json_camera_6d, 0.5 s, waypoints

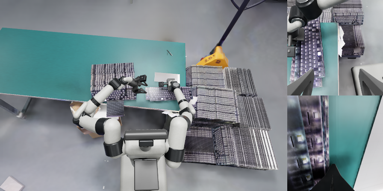R 235 -83 1523, -2 16 99, -3 -99 16, 0. L 15 -48 1181, 79 36 49, -9 87 -48, 58. Camera 1299, 1 -49 -87
{"right": {"position": [0.235, -0.083, 1.523], "rotation": [-0.999, 0.028, -0.026, -0.032, -0.987, 0.157], "gripper": 0.000}, "left": {"position": [0.015, -0.048, 1.181], "rotation": [0.602, -0.337, -0.724, -0.092, 0.871, -0.483], "gripper": 0.058}}

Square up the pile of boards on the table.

{"right": {"position": [0.234, -0.084, 1.523], "rotation": [-0.999, 0.034, -0.029, -0.038, -0.986, 0.160], "gripper": 0.000}, "left": {"position": [0.015, -0.048, 1.181], "rotation": [0.602, -0.338, -0.723, -0.092, 0.870, -0.483], "gripper": 0.059}}
